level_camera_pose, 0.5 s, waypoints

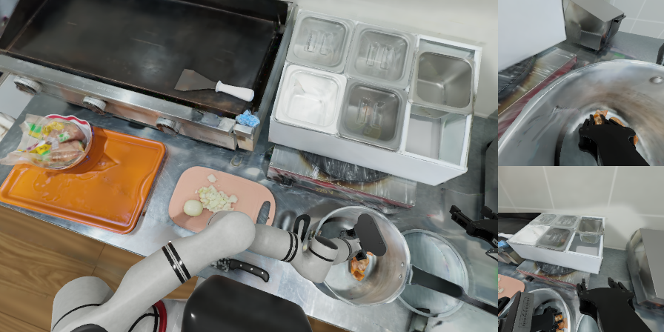R 487 591 119, 1 67 74, 100 0 -2, 62. L 340 852 80, 59 79 16, 27 0 -96, 20. Camera 901, 0 93 36, 100 0 0
R622648280501567574600500498062 L585713270559579516527500404020

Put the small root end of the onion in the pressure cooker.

R622648280501567574600500498063 L585713270559579516526500404035
